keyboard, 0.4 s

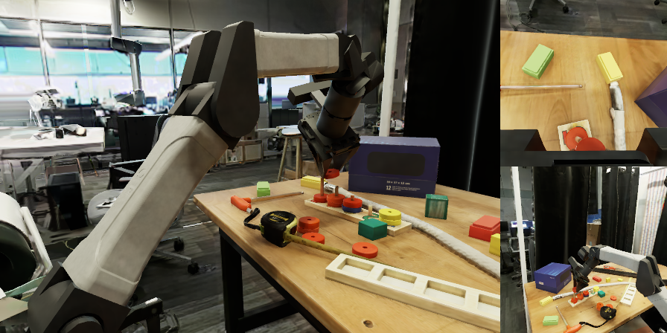R 164 152 667, -10 73 68, 91 -21 37, 33. Camera 234, 0 20 98, 100 2 0

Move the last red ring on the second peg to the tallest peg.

> a11 r9 w3 i1 l1 x15
